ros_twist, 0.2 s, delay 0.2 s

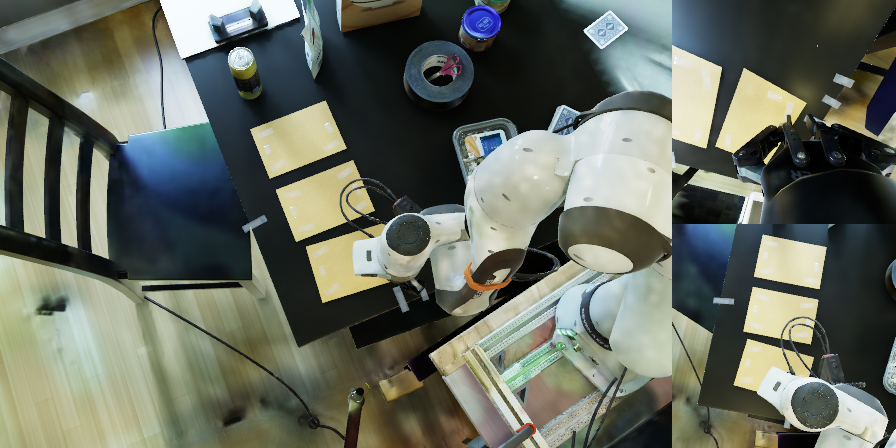R 292 276 37, -1 2 -100, -96 -26 1, 31. Camera 152 485 1383, 22 -12 -97, -54 -84 -1

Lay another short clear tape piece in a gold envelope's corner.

twist: {linear: {x: -0.097, y: -0.049, z: -0.024}, angular: {x: 0.00, y: -0.01, z: 1.58}}
gripper: {position: 0.031}
